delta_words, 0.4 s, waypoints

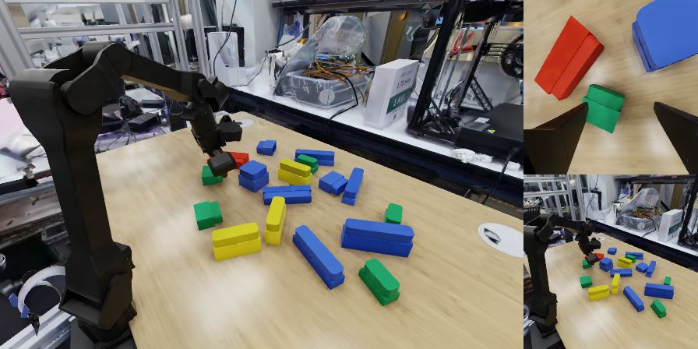R -134 348 585, 8 95 29, 44 23 -87, 77. Camera 414, -2 55 84, 100 4 0

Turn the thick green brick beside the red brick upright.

R left 26 down 5 away 29 tipnear 20 cw 16 tipleft 18 open 4
